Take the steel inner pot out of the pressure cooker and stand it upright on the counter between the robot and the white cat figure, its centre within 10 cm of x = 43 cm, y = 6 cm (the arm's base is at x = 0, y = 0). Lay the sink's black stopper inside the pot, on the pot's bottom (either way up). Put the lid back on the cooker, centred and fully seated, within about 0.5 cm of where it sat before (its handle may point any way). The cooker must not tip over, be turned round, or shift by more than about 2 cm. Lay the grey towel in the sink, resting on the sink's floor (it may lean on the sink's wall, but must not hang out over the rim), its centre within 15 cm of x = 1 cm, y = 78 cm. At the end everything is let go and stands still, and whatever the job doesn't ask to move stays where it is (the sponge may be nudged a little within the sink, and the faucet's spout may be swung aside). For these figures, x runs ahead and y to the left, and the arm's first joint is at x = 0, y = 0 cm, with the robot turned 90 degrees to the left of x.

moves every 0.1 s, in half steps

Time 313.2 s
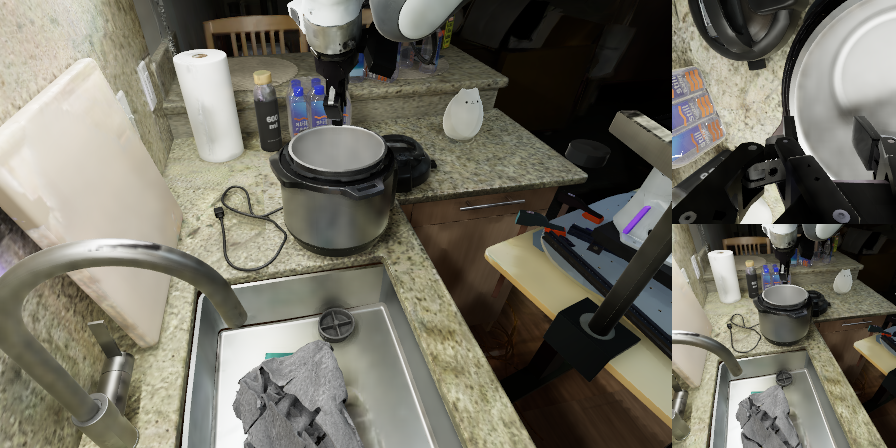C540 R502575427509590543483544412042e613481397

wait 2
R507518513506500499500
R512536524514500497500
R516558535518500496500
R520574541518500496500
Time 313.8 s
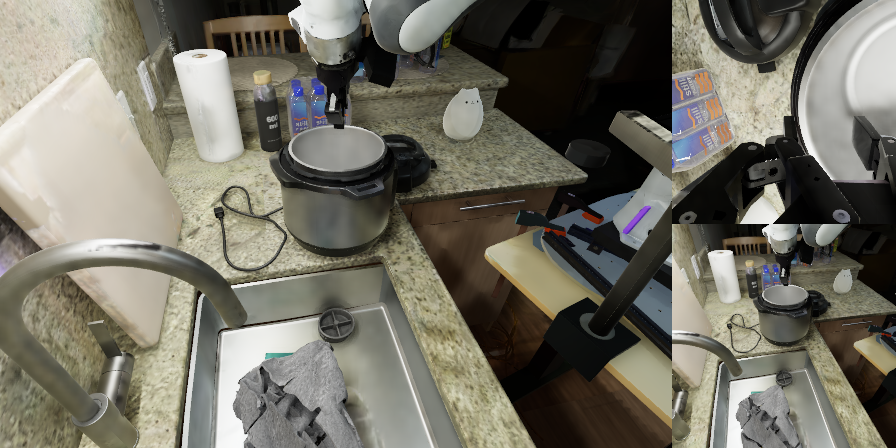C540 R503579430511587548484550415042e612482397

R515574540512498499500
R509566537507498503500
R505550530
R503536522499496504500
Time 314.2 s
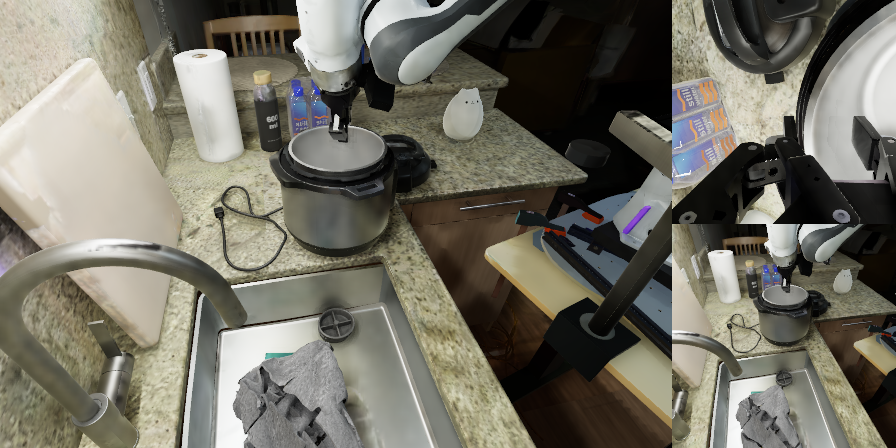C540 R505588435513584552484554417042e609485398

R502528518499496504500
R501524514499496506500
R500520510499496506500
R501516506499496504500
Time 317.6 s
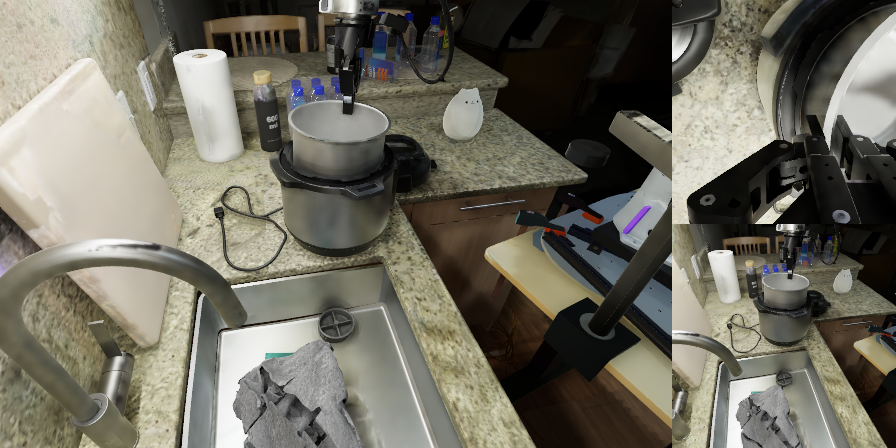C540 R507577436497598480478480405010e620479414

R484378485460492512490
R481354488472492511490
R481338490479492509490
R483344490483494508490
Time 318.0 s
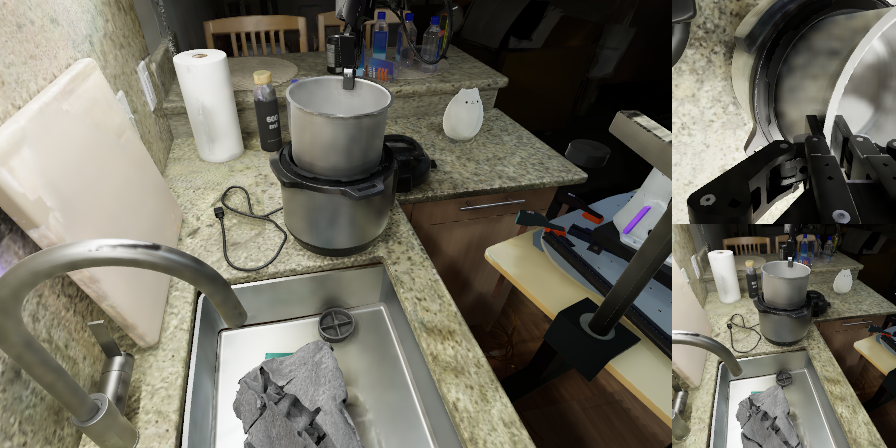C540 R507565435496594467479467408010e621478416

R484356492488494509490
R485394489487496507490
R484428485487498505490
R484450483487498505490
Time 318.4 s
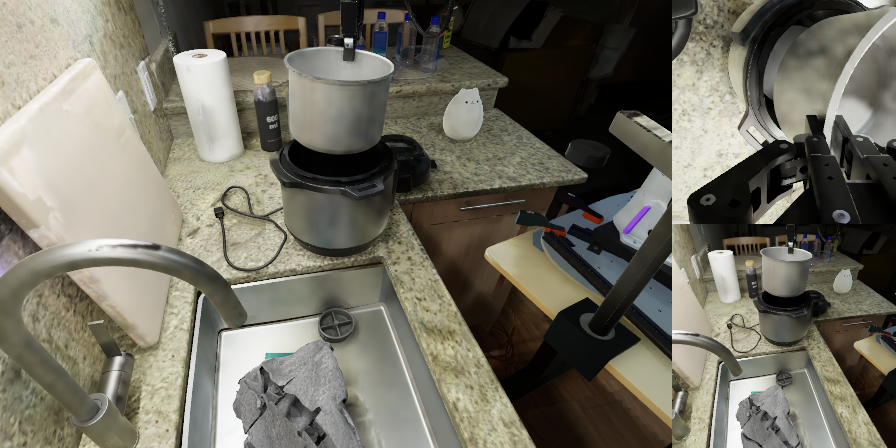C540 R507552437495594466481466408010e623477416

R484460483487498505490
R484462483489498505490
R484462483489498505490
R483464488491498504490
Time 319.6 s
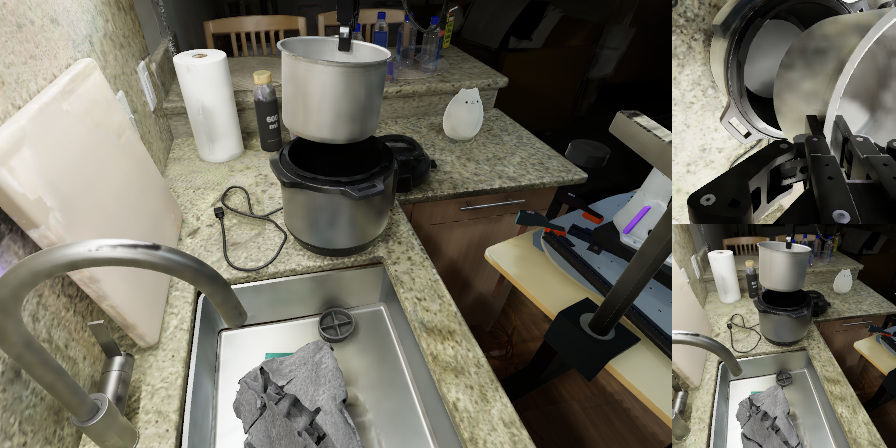C540 R504547434493592461483460410010e622478418

hold
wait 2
R523498511502506500490
R544498522502510500490
R572500535502514500490
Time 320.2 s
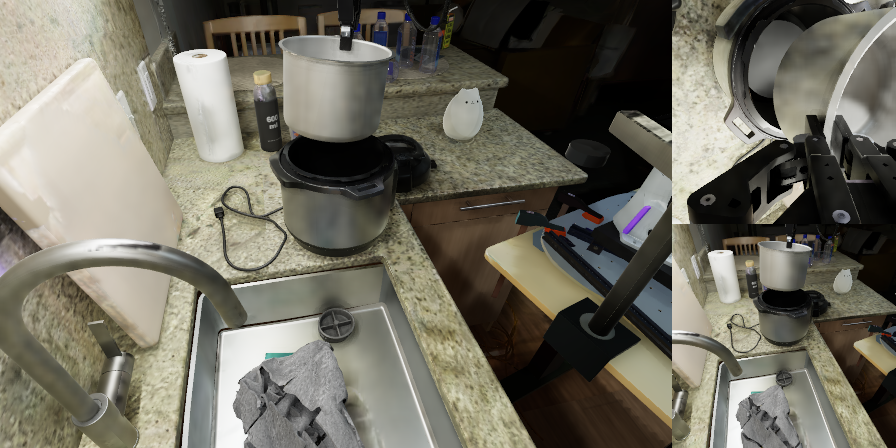C540 R506547436493592461482460410010e623477417

R592500540502516500490
R604500541502518501490
R606502539502520501490
R605504537505520503490
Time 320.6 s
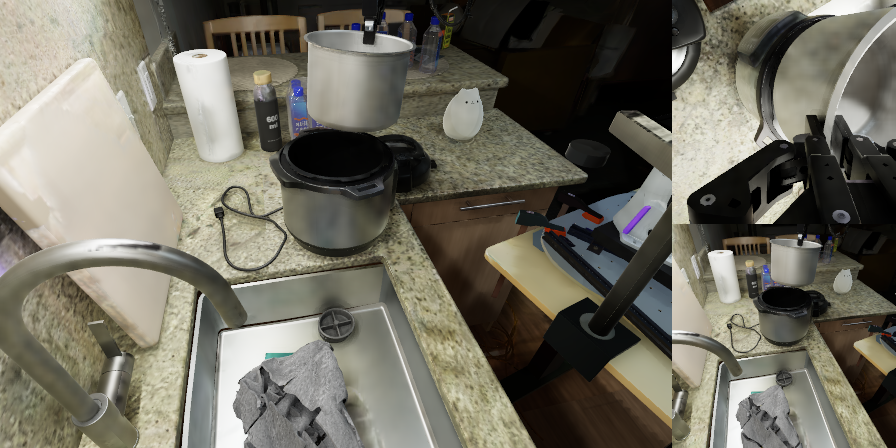C540 R518546444492592461474460412010e631472416

R605506535505520503490
R604506533505520503490
R604506533505520503490
R603506535505520505490
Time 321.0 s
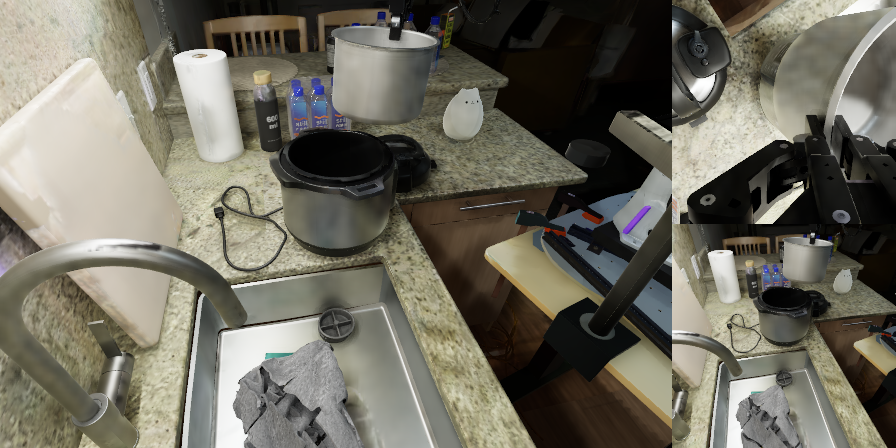C540 R532546450490592462467461414010e641468412

R601506536505520505490
R601506536505520505490
R601506536505520505490
R599508536505520505490
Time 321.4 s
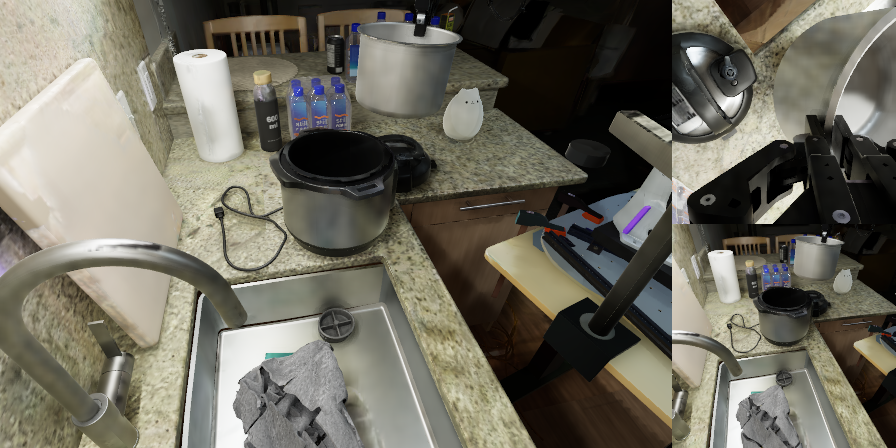C540 R544546457487592464460462417010e648465409

R597508535505520505490
R597510535505518505490
R595510535505518505490
R595514537505518505490
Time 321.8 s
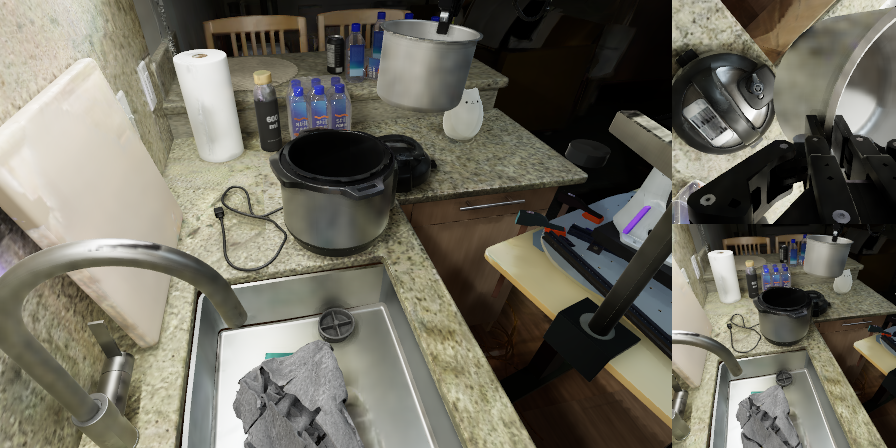C540 R559546464484592465453462421010e656463405

R595518537507518503490
R595522537507518503490
R593526538507516503490
R595530537509516502490
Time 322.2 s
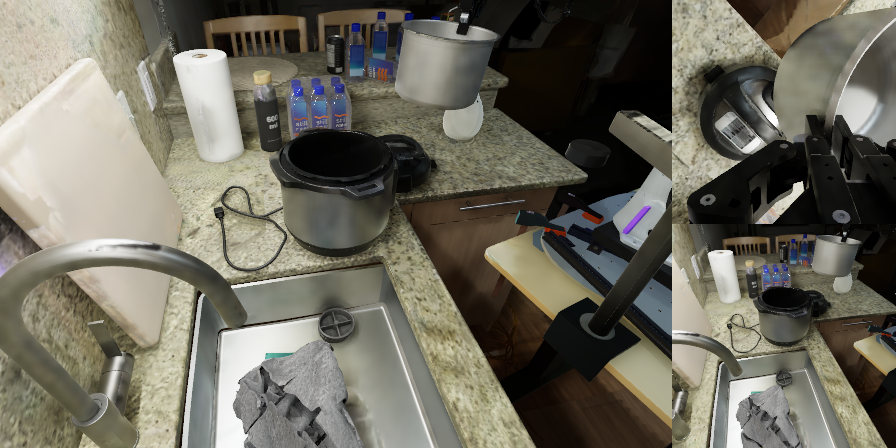C540 R571548470480592466447461425010e661462402

R595534539508516500490
R595538539508514500490
R595542539508514500490
R594546540510512498490
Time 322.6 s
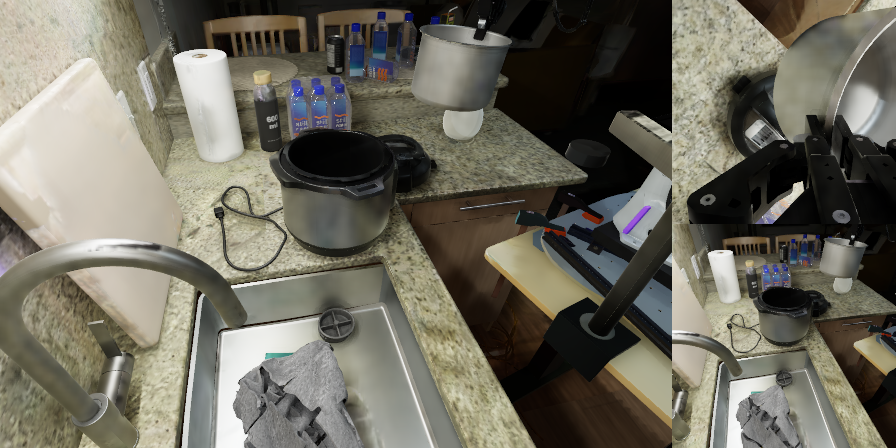C540 R582552476477592467442460429010e664462401

R593548538510512498490
R591552536510510498490
R588554535508510498490
R586556533508510498490
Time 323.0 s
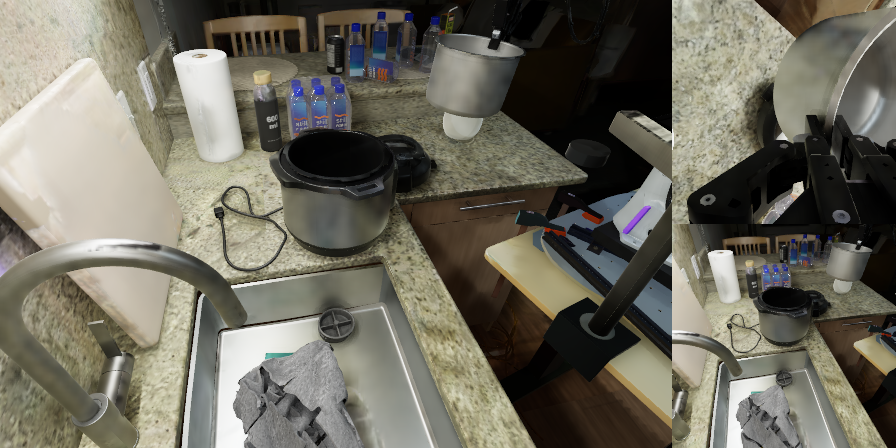C540 R595560483475592469437460433010e666462401

R586560533507510496490
R584562536507510496490
R584566536507508496490
R583568538507508496490
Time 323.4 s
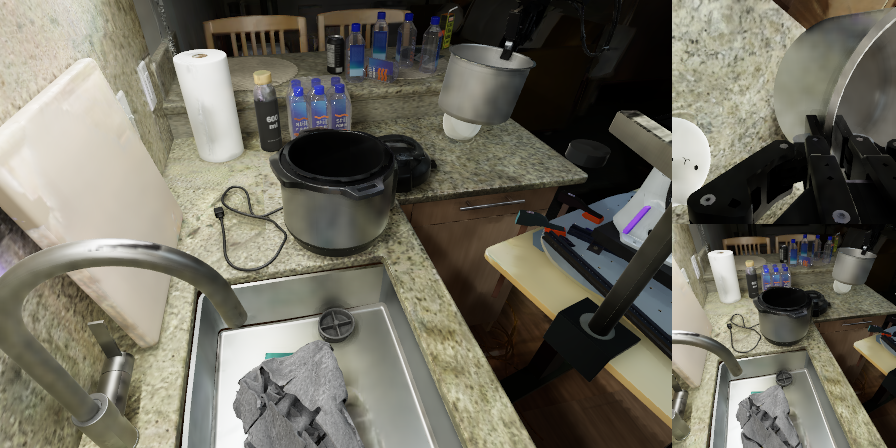C540 R606567488472592471434460436010e667462402

R581570539507508494490
R576574536507506494490
R573578532505506495490
R564586528505504495490
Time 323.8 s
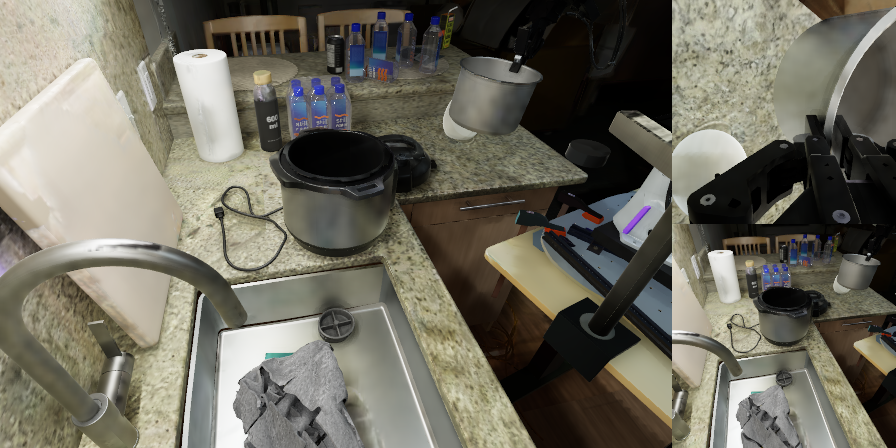C540 R617577493472592473431462439010e666463406

R557592526505504497490
R544598521503504497490
R534602515
R523604509
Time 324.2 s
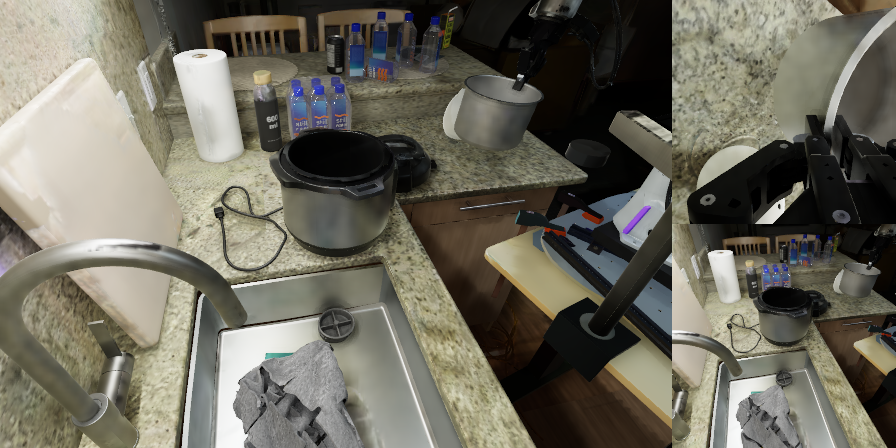C540 R623590496472593474429462440010e662464414

R515604505
R511588502
R508572500
R506554499
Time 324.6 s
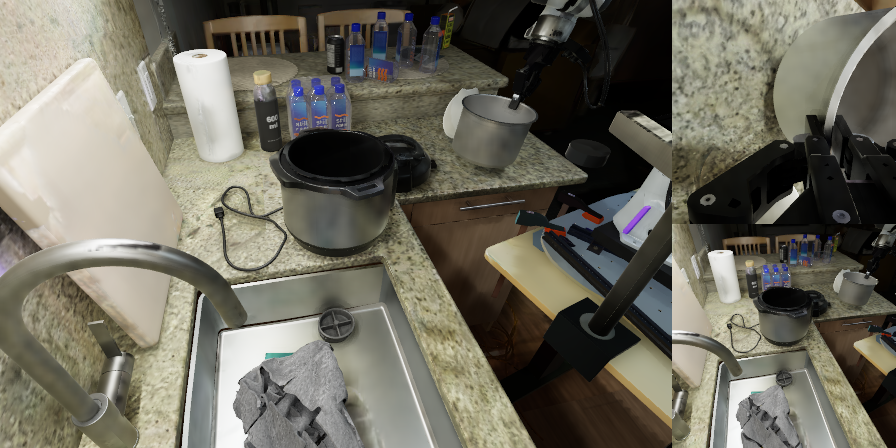C540 R625601497473592474429462441010e657466421

R503544497
R501538498
R499536496
R501526496
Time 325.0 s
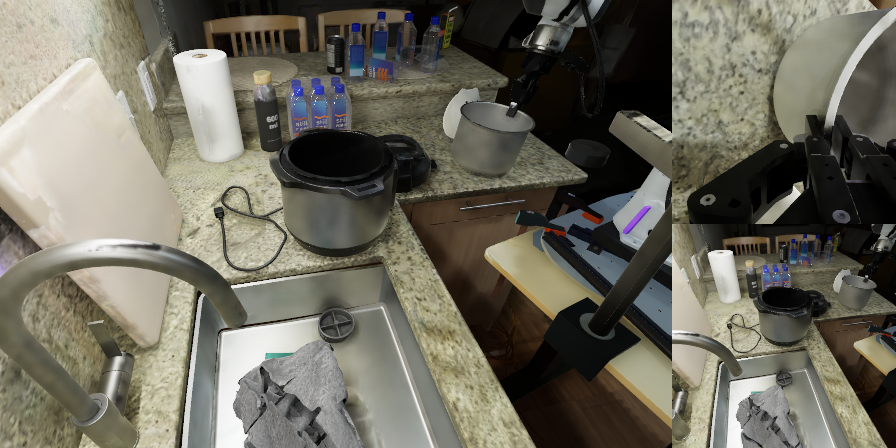C540 R625607497472592474429462441010e655468425

R501518496
R503510495
R501506498
R501504498506500499525
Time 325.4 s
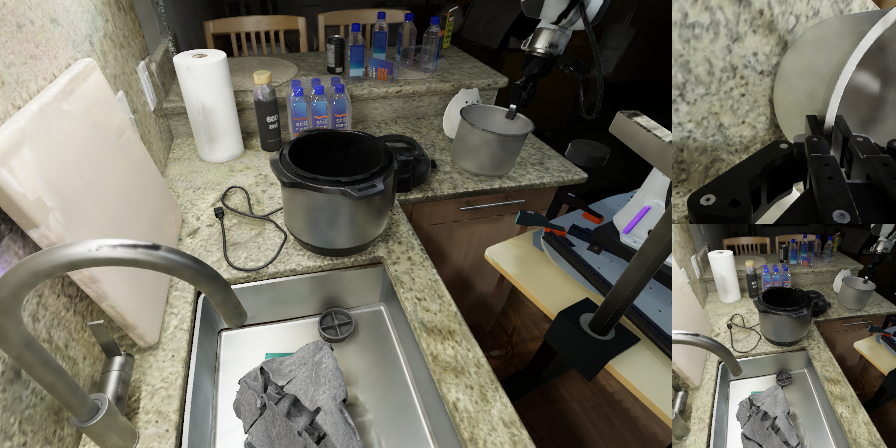C540 R625609497472592474429462441010e654469426

R501504498506500499525
R501504498506500499525
R506506492504500499516
R506506488502500500507
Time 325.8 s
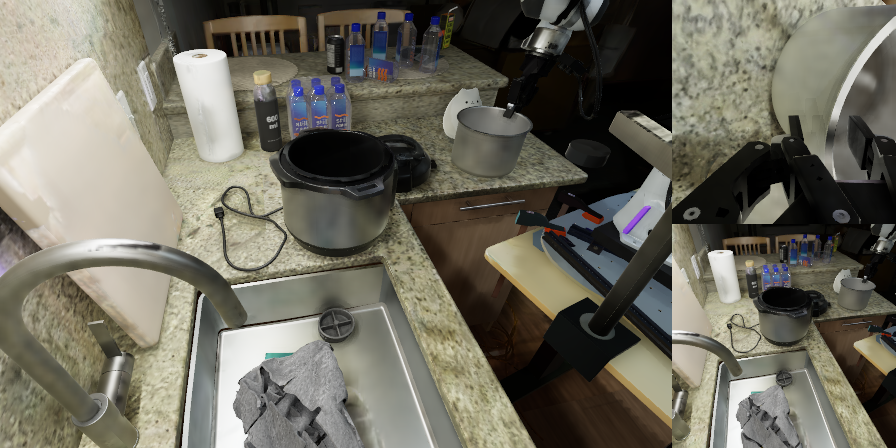C540 R624609498472593476429463440035e654468425

R504504489
R503500493
hold
hold
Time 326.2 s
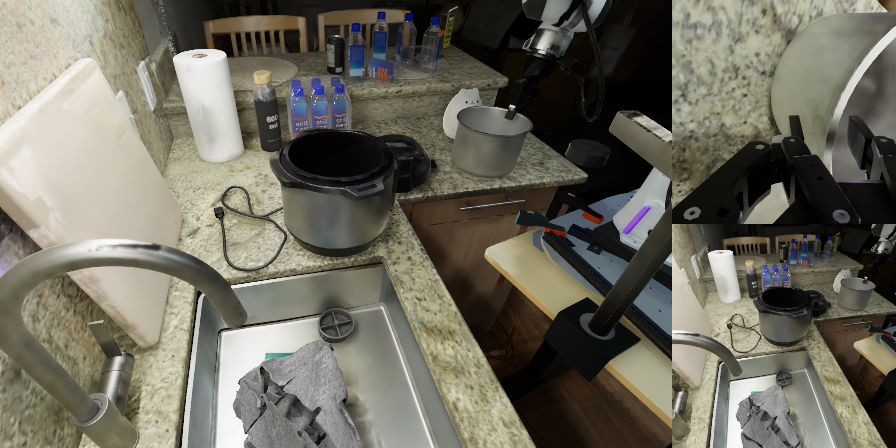C540 R625609497472593476429463440035e655468425

hold
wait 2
R505484505
R511466510
R516438515501498496525
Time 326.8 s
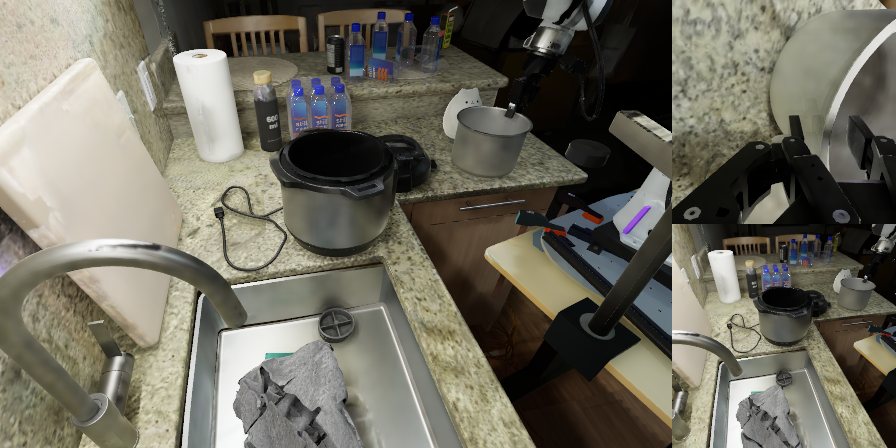C540 R625607497472593477429464439036e656467423

R524416515503496493525
R523388511507488486523
R520368506512484481514
R517362502515480476506
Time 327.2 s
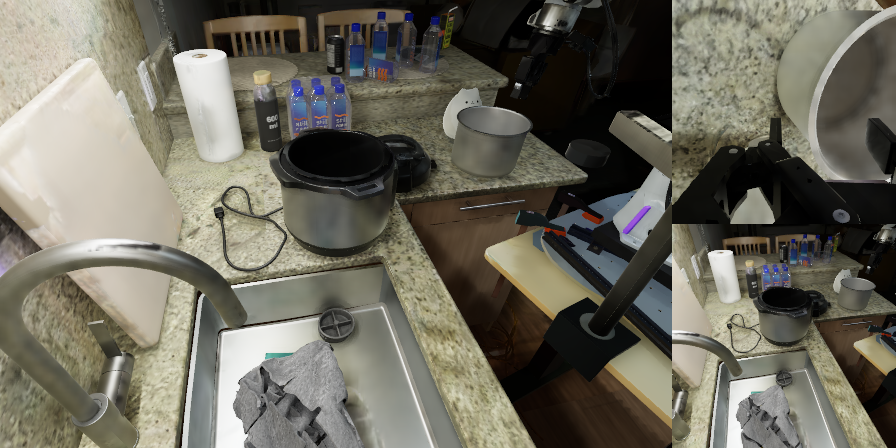C540 R627596500477596481431471433060e660465416

R514364497517480476500
R513388493513484476500
R515414492510488479500
R517450494505494485500
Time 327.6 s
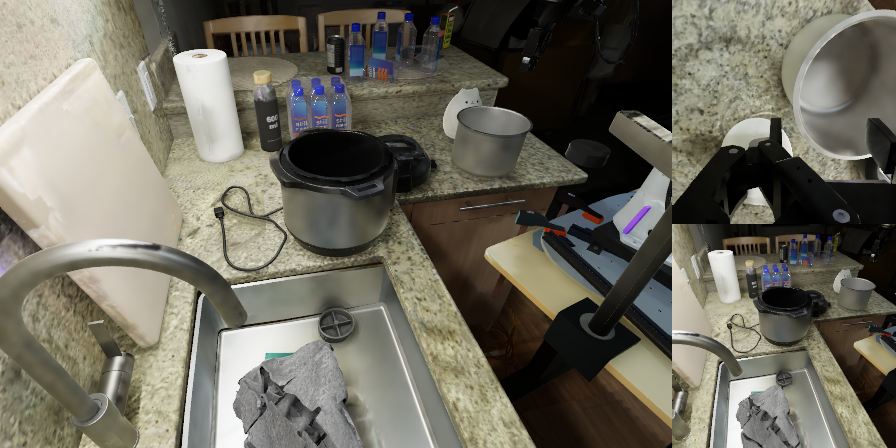C540 R627578501487599490437484424060e668462403

R518476496499498488500
R519494495495502489500
R519500493493502489500
R517502494493502489500
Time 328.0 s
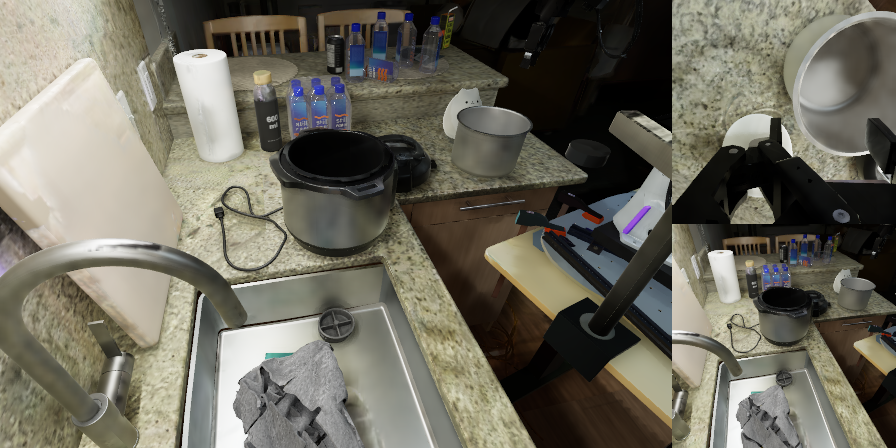C540 R627575500489599492438486423060e669462401

R518500496494502491500
R512500499496502493500
R509498502497502495500
R505496505
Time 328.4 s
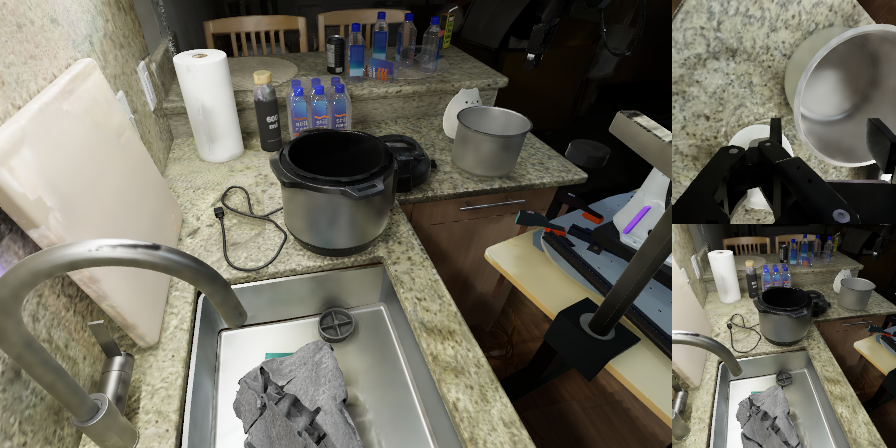C540 R629576499492599490437487424060e669462401

R502496508
R500498508
R501502506
R501504504
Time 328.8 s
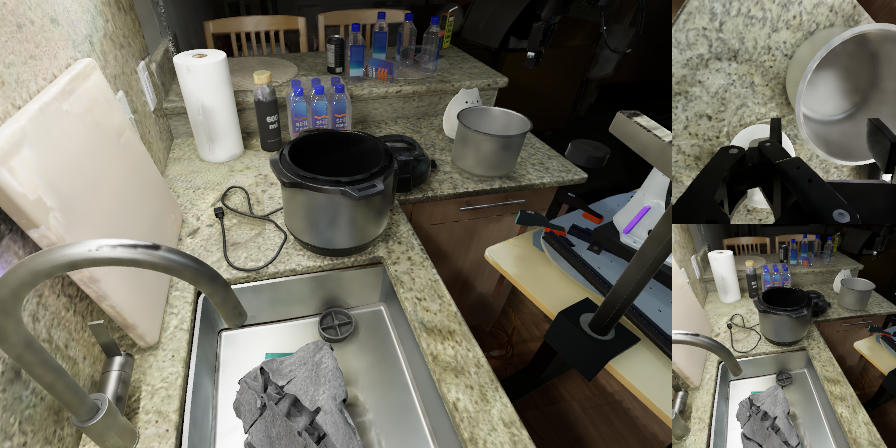C540 R629575500493599489437487424060e669462401

hold
hold
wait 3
R494500501502498500500e500500498
R479506505505492495500e487500505
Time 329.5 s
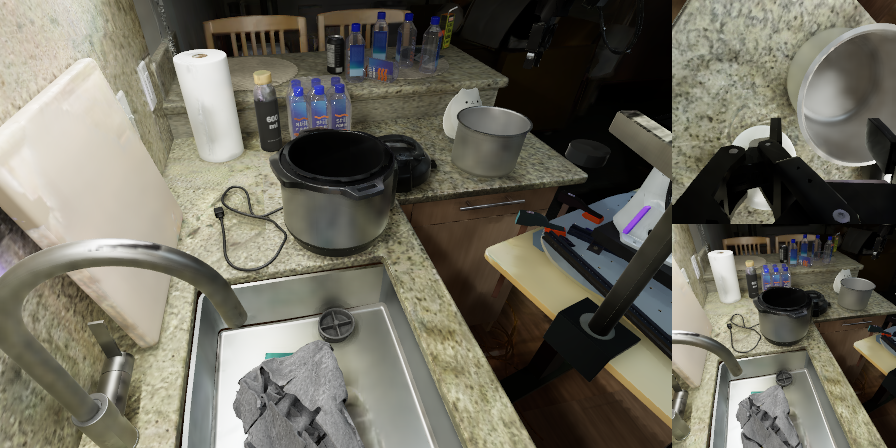C540 R629575500493599489437487424060e668462402

R453516511508484490500e470502519
R420528517510474483500e450504534
R386546521514464480500e432508553
R353562520514456480500e420514570
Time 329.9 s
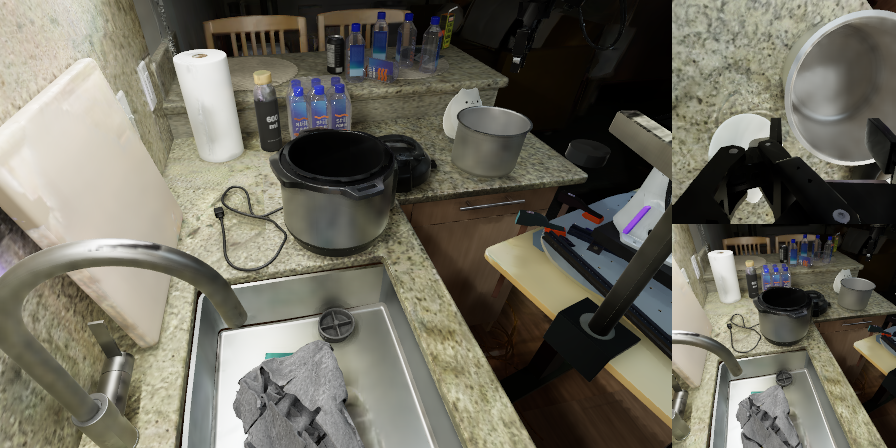C540 R617578500502600493448495415060e662463405

R321578509513450485500e414522582
R299586492510446491500e416528589
R282586471508446500500e423534592
R273580451506446507500e433538590
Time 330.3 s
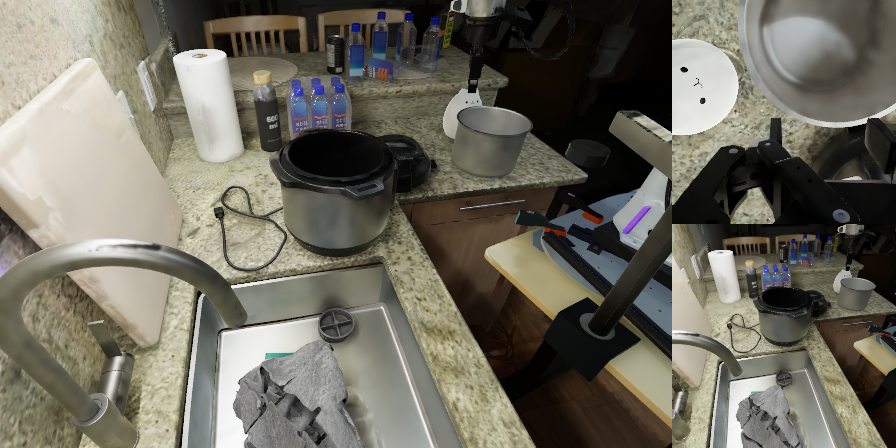C540 R588589495509600499474501404060e651466416

R275566434504450516500e444538585
R289550424501454520500e457538578
R314532424499462523500e468534567
R350518437497470523500e478530554
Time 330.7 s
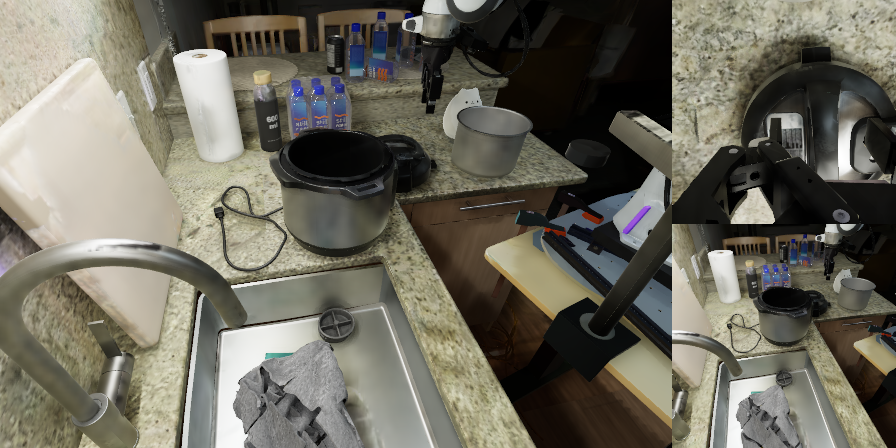C540 R558596482502600500497500400060e644471425

R393510457498480519500e487522540
R436506482499490513500e494514528
R467504500500496510500
R483504506502500508500
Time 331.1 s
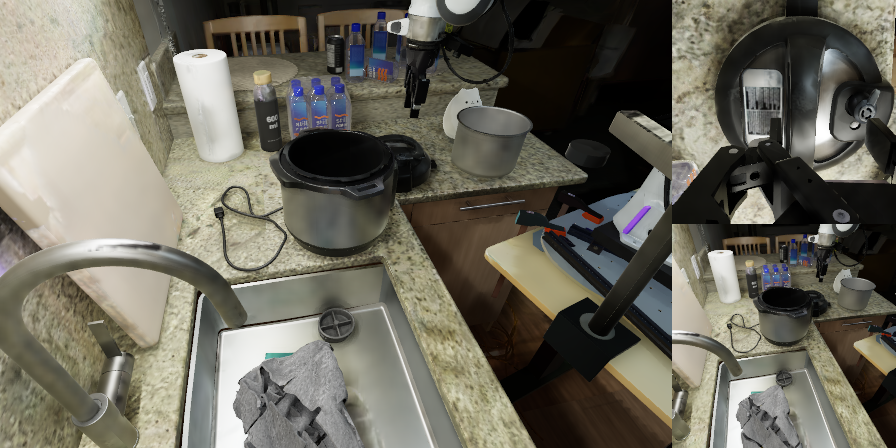C540 R549596478498600498503498400060e642473429

R489504505501500506500
R488504501
R487504499
R489504498
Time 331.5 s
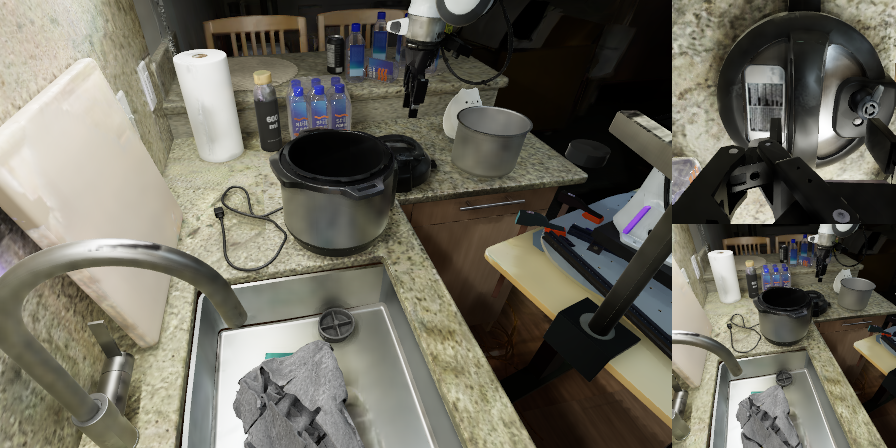C540 R548596478496600499503499400060e642473430

R494504499
hold
hold
hold
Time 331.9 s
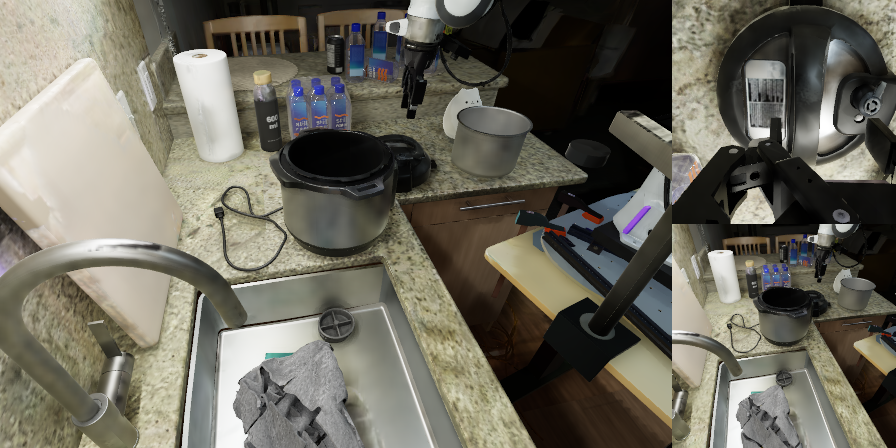C540 R547597478495600499504499400060e642474430

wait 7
R487516497501500498500
R472534496501500494500
R456558496500500492500
R442576497498500492500
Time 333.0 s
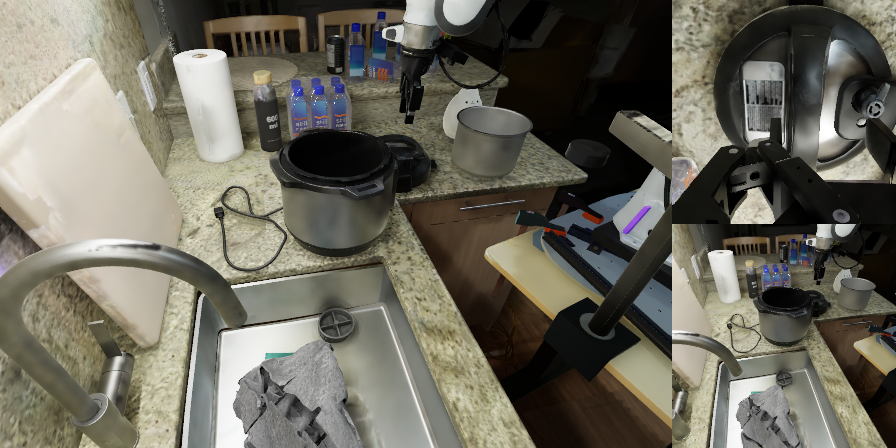C540 R545601477498600501504501400060e640476433

R447586502499500494500
R457592508
R470578511
R478562513
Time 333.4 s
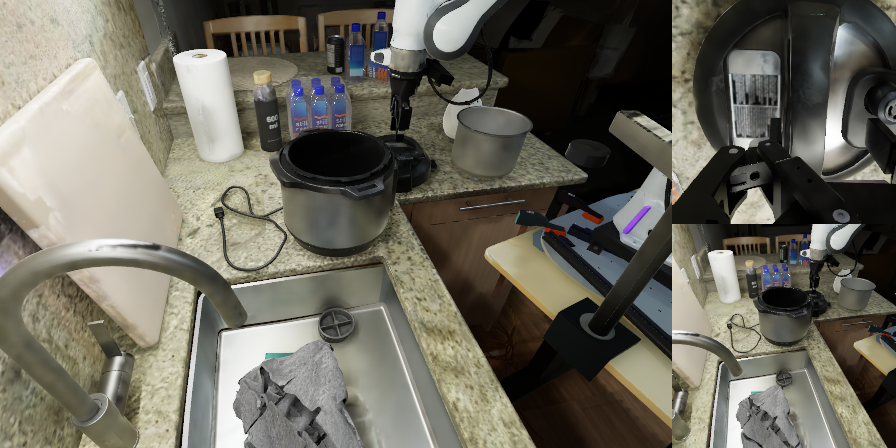C540 R541612476500600500504500400060e634482439

R485546514
R487536513
R488524511
R490516511
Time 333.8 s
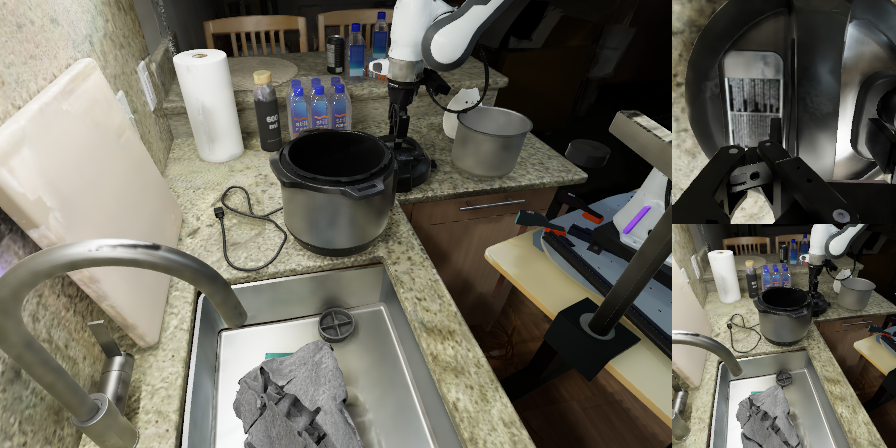C540 R540618476500600499504499400060e632485442

R490508511
R490506511
R490504511
R492506510
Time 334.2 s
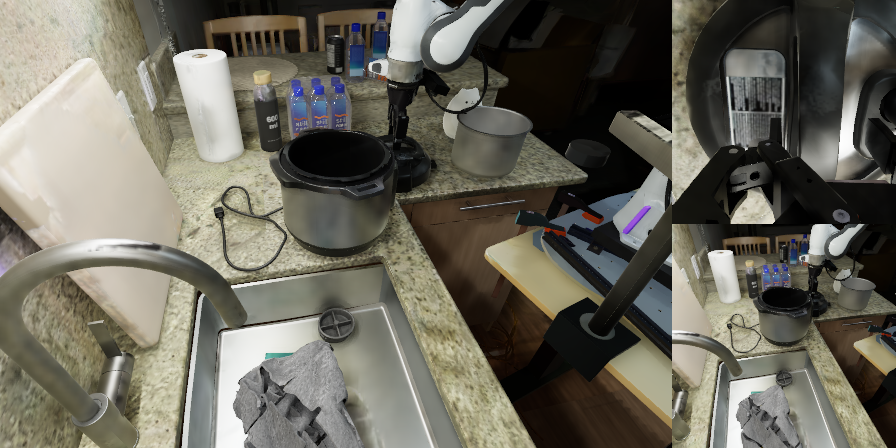C540 R540618477499600500504500400060e632486443

R494506508500500498460
R495504503500500498460
R499502502500500498460
R502500500500500498460
